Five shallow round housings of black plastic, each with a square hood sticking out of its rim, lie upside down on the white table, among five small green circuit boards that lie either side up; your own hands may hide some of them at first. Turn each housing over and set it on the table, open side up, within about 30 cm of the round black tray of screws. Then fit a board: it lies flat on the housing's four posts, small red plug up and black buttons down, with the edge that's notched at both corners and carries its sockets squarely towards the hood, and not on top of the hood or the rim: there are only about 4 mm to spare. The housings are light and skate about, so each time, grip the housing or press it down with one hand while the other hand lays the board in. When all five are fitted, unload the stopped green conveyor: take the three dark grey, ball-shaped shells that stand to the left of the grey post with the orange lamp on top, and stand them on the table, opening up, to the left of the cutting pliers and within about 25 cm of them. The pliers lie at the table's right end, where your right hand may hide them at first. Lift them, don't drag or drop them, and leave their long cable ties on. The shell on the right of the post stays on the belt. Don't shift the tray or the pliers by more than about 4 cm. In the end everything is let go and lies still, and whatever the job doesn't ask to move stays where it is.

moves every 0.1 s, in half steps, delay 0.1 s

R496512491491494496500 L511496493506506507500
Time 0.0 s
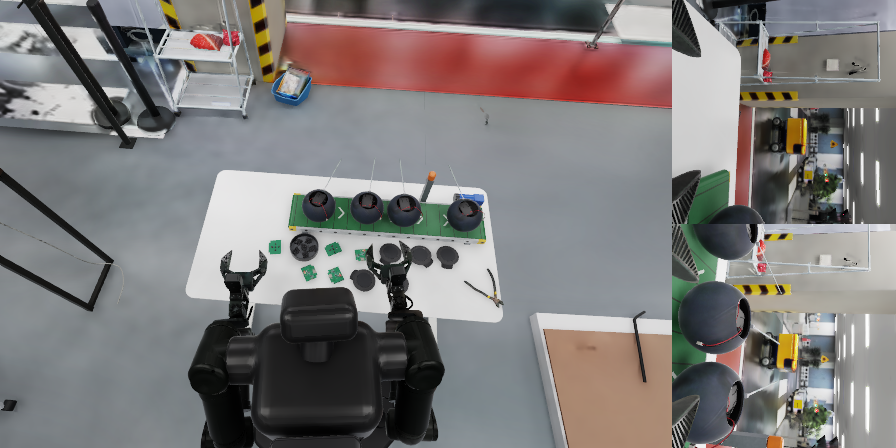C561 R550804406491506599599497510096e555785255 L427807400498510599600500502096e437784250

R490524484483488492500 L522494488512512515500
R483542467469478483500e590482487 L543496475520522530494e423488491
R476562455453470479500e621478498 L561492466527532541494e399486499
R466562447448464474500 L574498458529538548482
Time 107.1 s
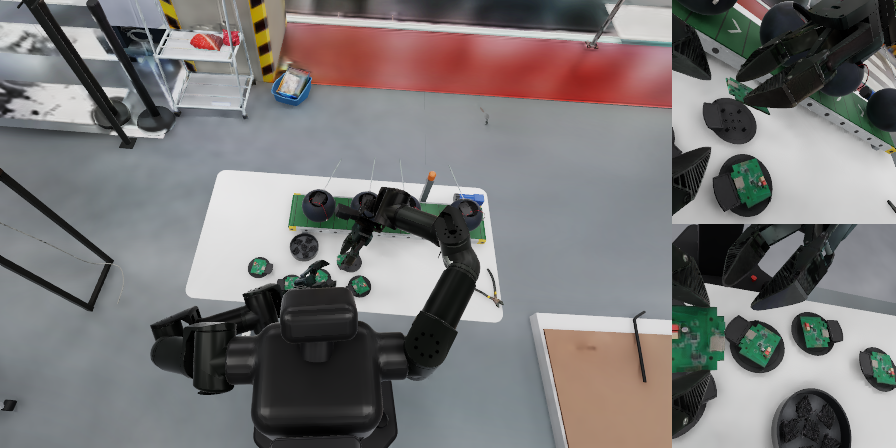C561 R513826390455583467492533594060e586728354 L505825381559560554534542416063e395774308

R542564535546466503490e531532477 L506548563443502494500
R543562532542470502490e531536476 L504546563445502495500
R528546522530480503490 L500534549460500498500
R520530515519486501490 L499520537475498498500
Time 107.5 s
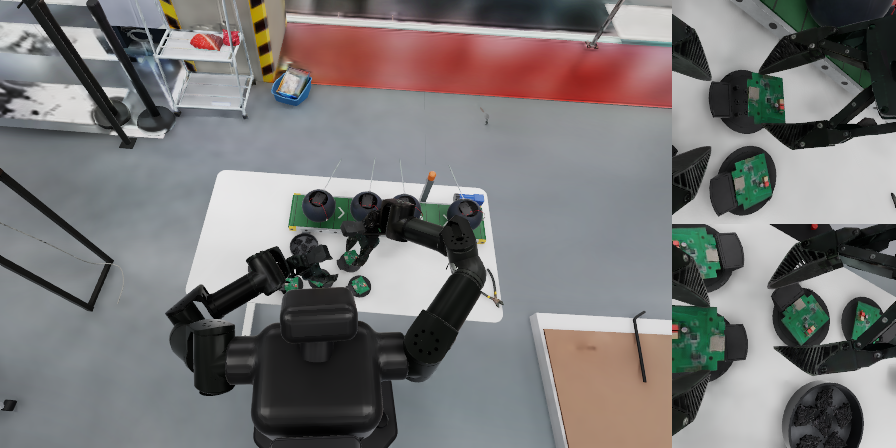C561 R519838397459590484469503595060e591732351 L507835391562573527533506406062e404774320

R515516511510494499490 L499514513487500499500
R512506505 L498504507
R507502502
R507502502
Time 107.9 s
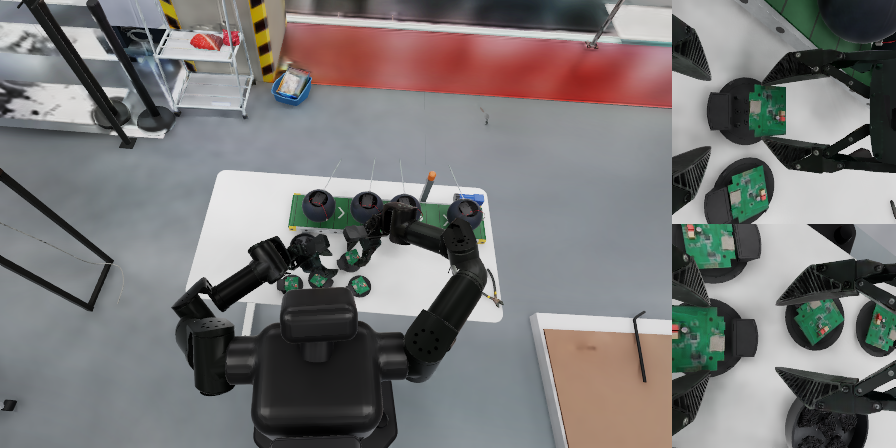C561 R521839398460590487466499594060e591733350 L507836393563574523533501406062e407774324

R505502503
R505502503
R504502501
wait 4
L505514505
L510526508
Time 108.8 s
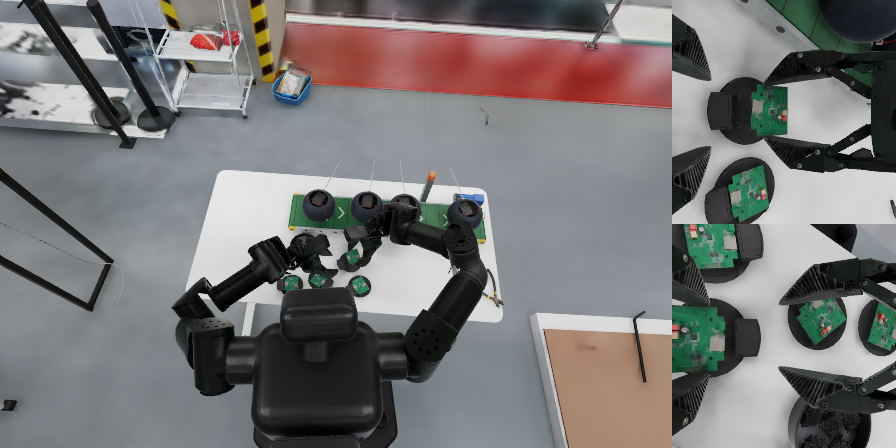C561 R521840398460591487466499594060e592733350 L507837394563575523533501406062e408774324

L523538509
L528546511500498498500
L522538507500498498493
L513528501498500500493
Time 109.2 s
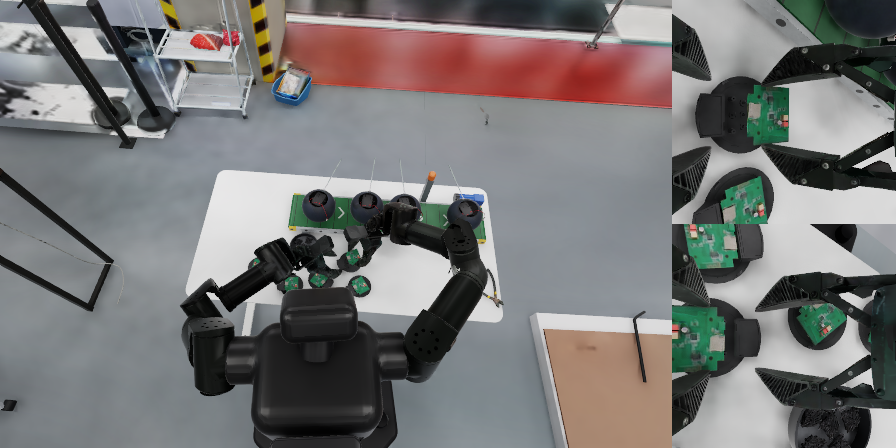C561 R521840398460591487467499594060e592733350 L512845396563574523534500406061e412776325

L508512500500500500475
L504502499500500500479
L500498500500500500485
L500500500500500500493
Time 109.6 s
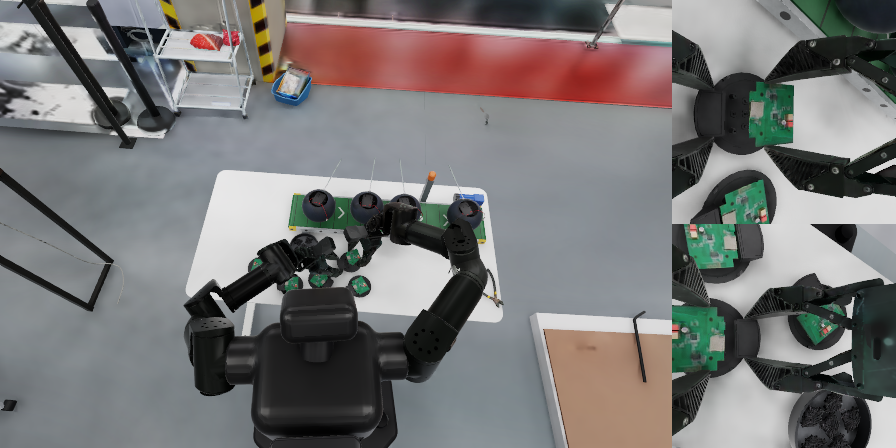C561 R521840398460591487467499594060e592733350 L512846396563574523534500406043e414776325

L502500500500500500493
L502498500500500500493
R498506499
R496512499
R491524496500500498490
R484530496501502496490
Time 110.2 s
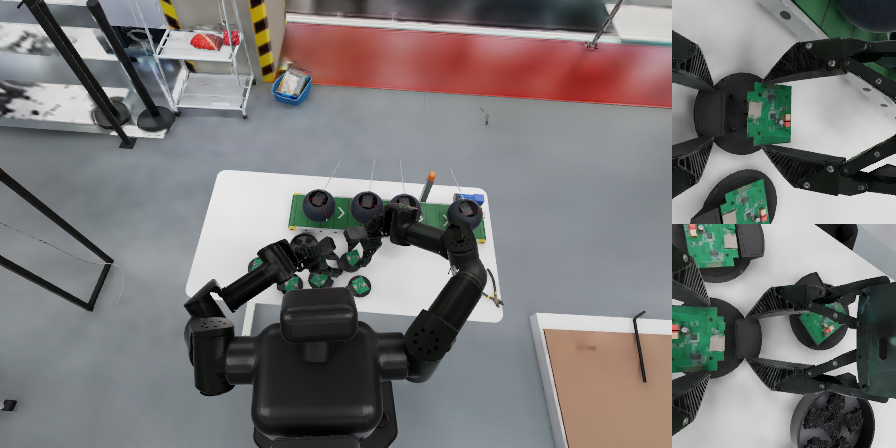C561 R521842398460591487467499594060e591734350 L512846396563574523534500406043e414776325

R486526495
R488520495
R491514498
R493508498
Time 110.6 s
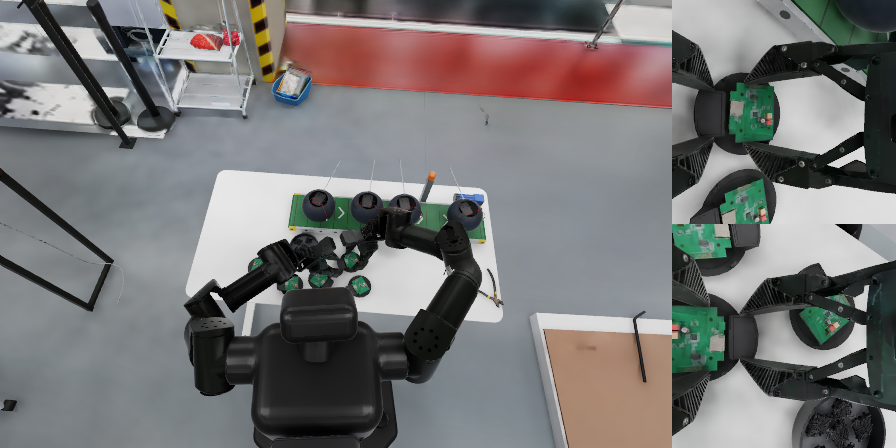C561 R519847397461591488468499595060e589736351 L512846395563574523534500406043e414776325

R496502499
R496502499
R496502499
R496500499
R496500499
R496502501
R496500501
hold
R496500499
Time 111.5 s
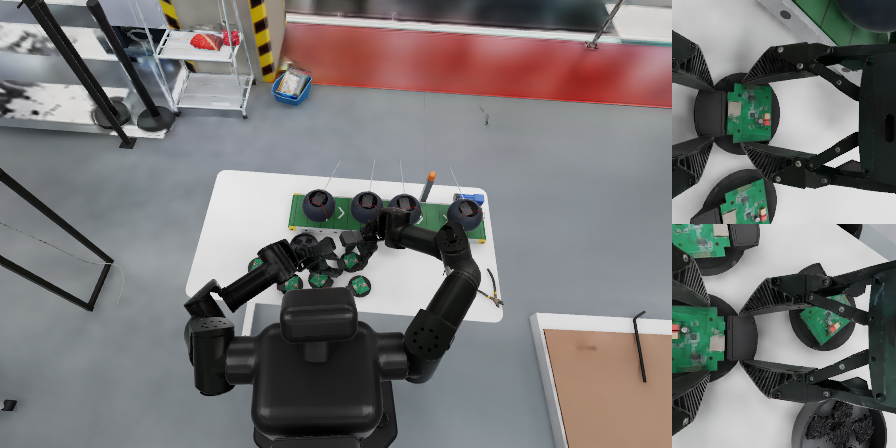C561 R519847397461591488468499595060e588737351 L512846395563574523534500406043e414776325

R498500500500500500514
R500500502500500500511
R500498500500500500509
R502496501
